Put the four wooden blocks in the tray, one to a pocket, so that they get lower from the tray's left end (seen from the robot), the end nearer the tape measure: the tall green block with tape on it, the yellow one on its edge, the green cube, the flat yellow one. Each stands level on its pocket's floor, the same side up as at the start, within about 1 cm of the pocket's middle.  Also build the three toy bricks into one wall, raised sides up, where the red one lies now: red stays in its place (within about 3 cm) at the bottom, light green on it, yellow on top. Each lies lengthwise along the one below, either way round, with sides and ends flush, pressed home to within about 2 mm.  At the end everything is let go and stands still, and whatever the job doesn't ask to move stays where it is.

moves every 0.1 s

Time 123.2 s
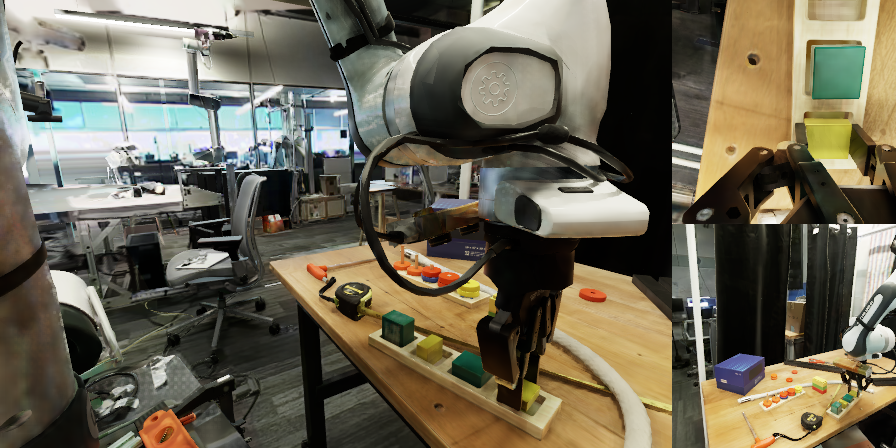C513 R549565320500600500576501566032e466420302

R500499500500500500520
R500499500500500500520
R500499500500500500520
R500499500500500500513
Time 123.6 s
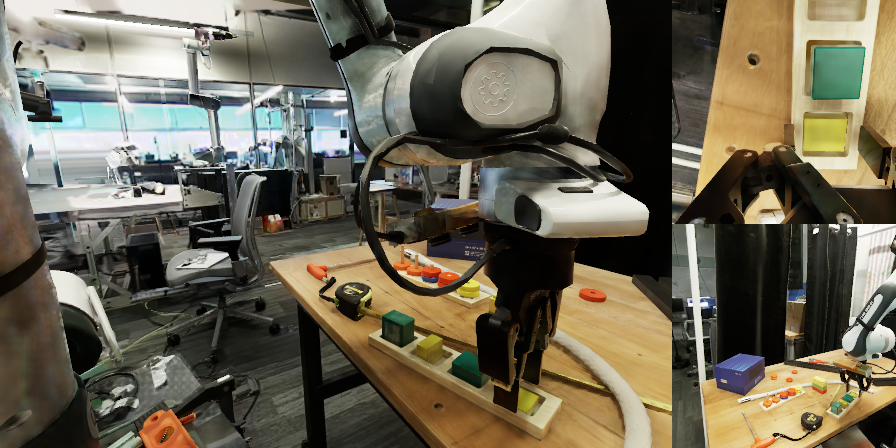C513 R549565320500600500575501566050e466420302

hold
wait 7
R500488500
R500476500
R500458500
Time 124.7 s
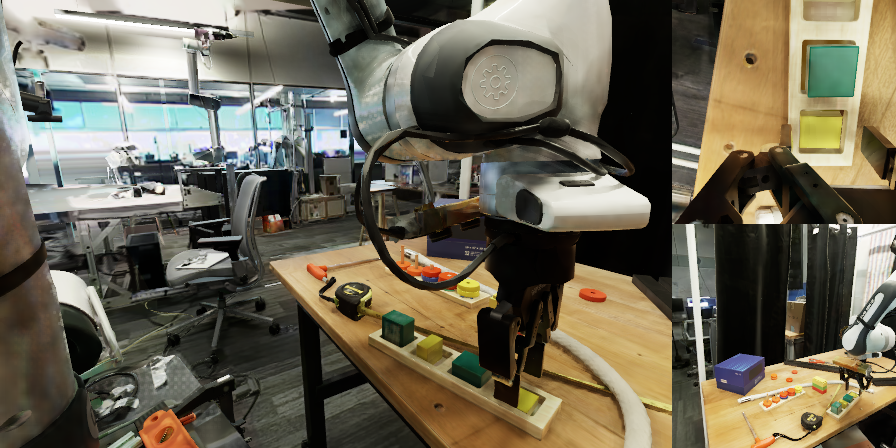C513 R550563321500600500575500566052e464419300

R498443499
R497433498
R496429497
R495448496
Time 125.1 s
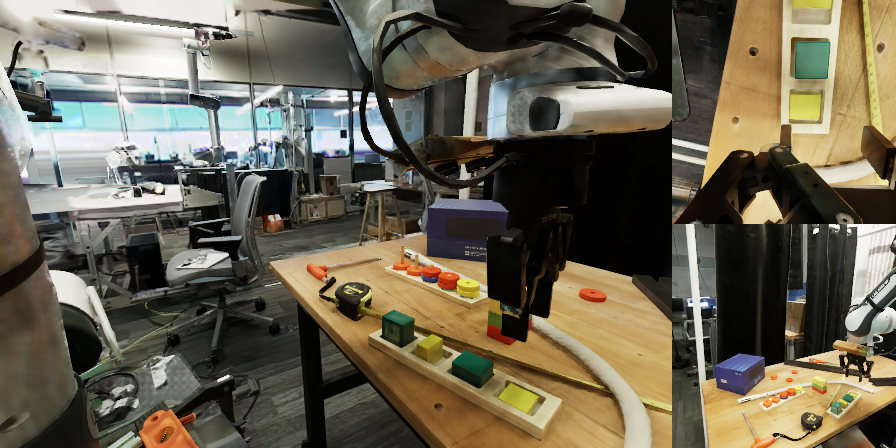C513 R550545322500600502575499567052e454417293

R494469495
R494488494497502501500
R495499494496502501500
R496502494496502501500
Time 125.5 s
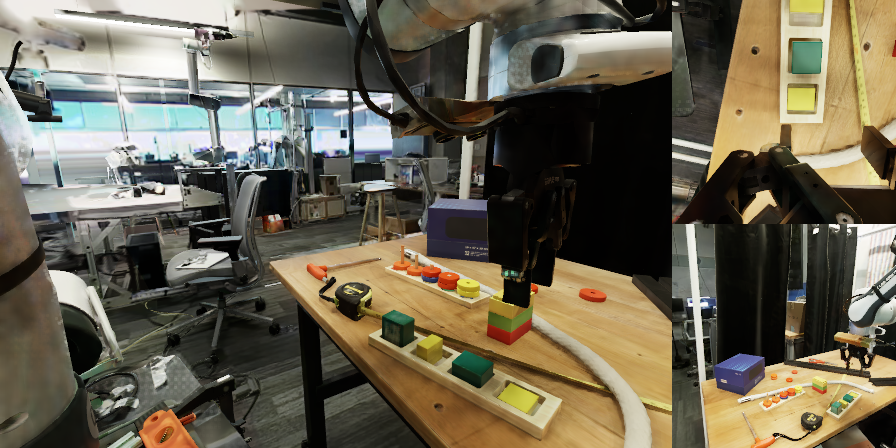C513 R550539322501600503575498566052e449417289

R496503495496501502500
R496502496497501501500
R498502497
hold
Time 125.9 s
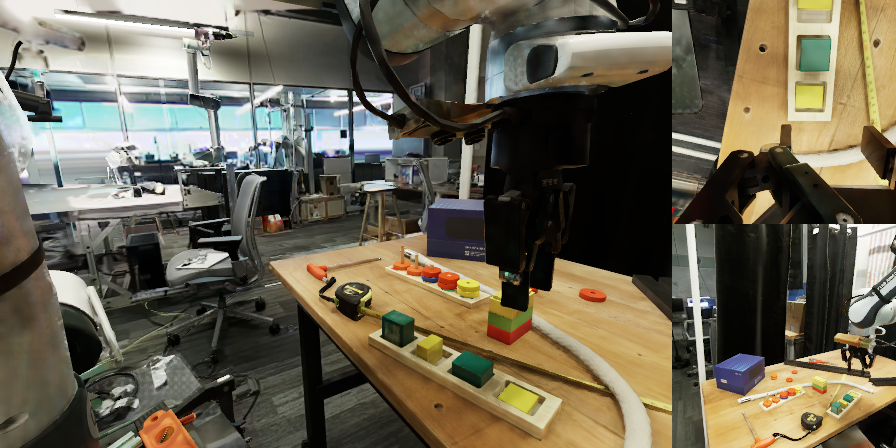C513 R549540320500600500576500566052e449417289

hold
hold
hold
hold
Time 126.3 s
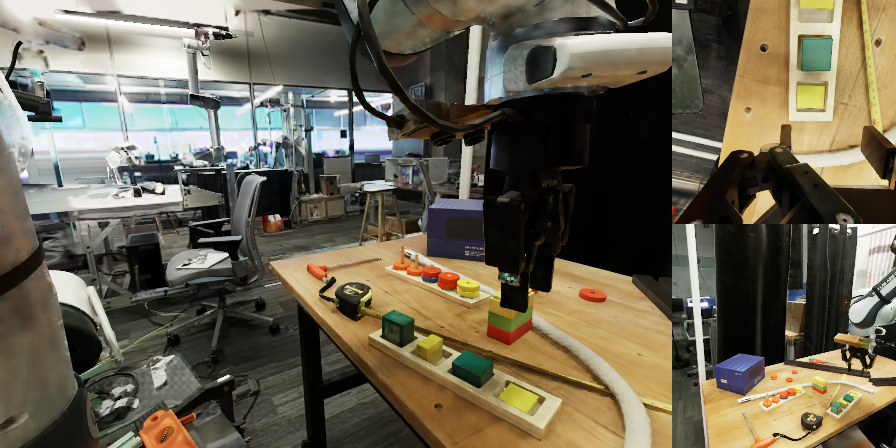C513 R549540320500600500576500565052e449417289

hold
hold
hold
hold
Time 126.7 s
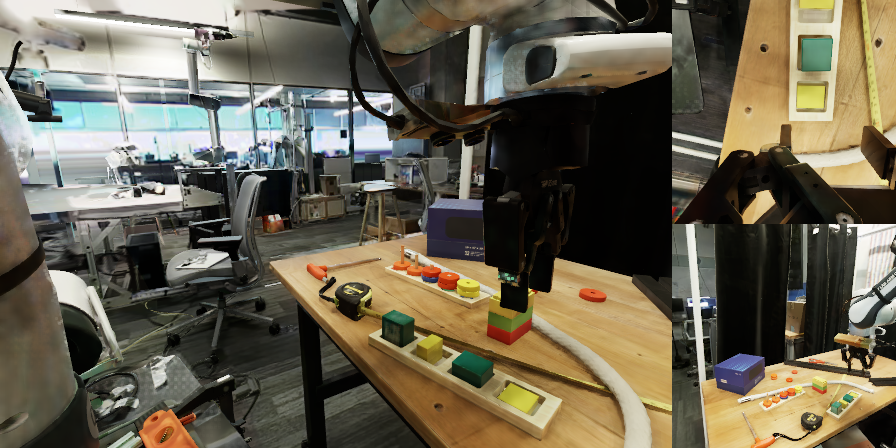C513 R549540320500600499576500565052e449417289

hold
hold
hold
hold
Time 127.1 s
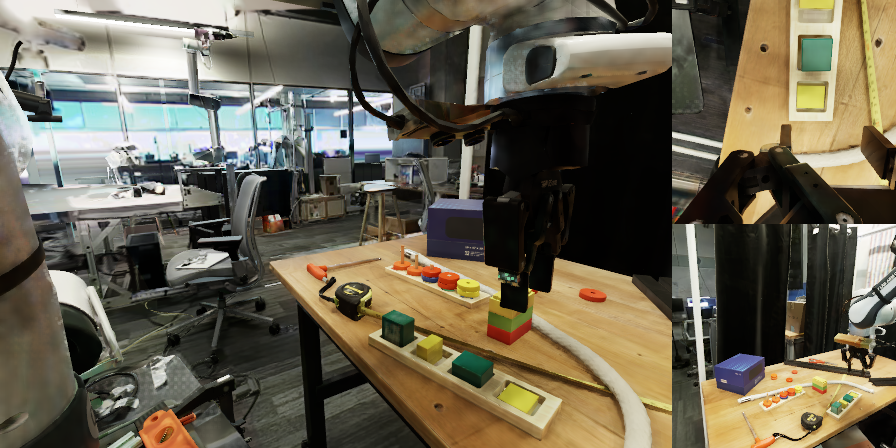C513 R549540320500600499576500565052e449417289

done
